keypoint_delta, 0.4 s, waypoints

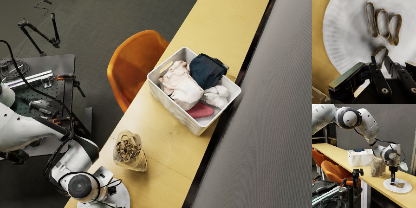R -226 1039 74, 0 100 0, -98 0 -21, 24. Camera 1059, 0 89 45, 100 0 0

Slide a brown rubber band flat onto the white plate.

R496499502476499495524499505
